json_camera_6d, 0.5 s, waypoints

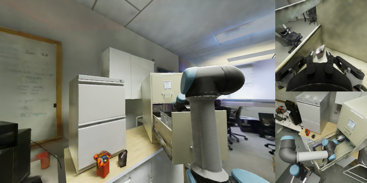R 477 295 695, 42 64 -64, -86 4 -52, 45. Camera 543, -2 -100 3
{"arm": {"position": [0.477, 0.295, 0.695], "rotation": [0.304, -0.766, -0.567, -0.855, 0.043, -0.517], "gripper": 0.045}}

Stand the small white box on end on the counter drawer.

{"arm": {"position": [0.481, 0.326, 0.680], "rotation": [0.245, -0.756, -0.607, -0.874, 0.098, -0.475], "gripper": 0.045}}
